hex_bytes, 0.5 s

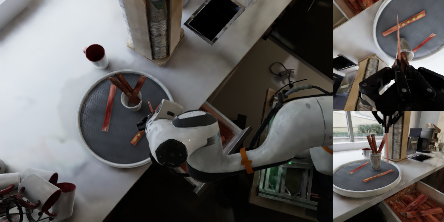R -43 846 197, -16 87 47, -93 3 -37, 5. Camera 1131, 0 97 24, 100 0 0

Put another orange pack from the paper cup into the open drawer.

AF574D9DC86494C3C7FEC
